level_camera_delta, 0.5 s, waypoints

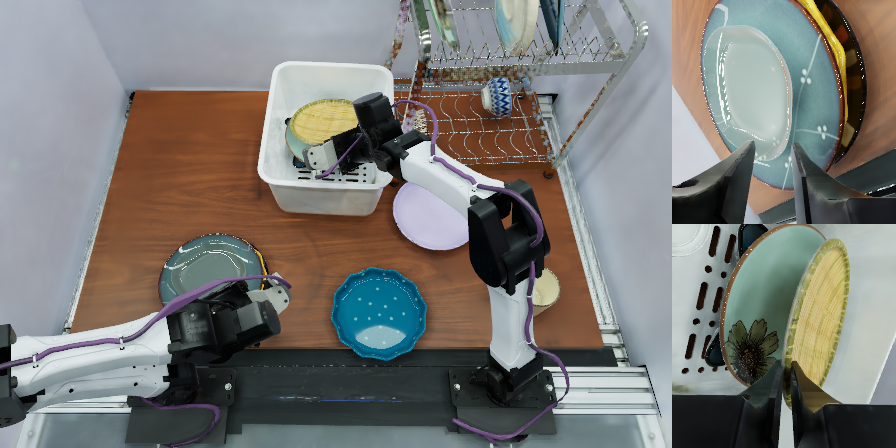R 18 823 650, -59 64 49, -25 -73 64, 7. L -218 875 304, -4 70 71, 48 64 -60, 31. Camera 971, 1 88 48, 100 -1 0

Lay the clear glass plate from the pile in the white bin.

R496510504501499501493 L500524514495504495500
